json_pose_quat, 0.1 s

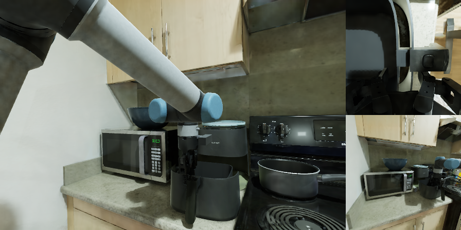R 592 -108 76, 0 0 -100, -100 6 0, 52. Camera 5 -292 308, 92 38 0, 38 -92 -3
{"arm": {"position": [0.592, -0.108, 0.076], "rotation": [0.000, 0.685, -0.729, 0.000], "gripper": 0.052}}

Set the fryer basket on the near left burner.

{"arm": {"position": [0.591, -0.107, 0.068], "rotation": [0.000, 0.687, -0.727, 0.000], "gripper": 0.012}}
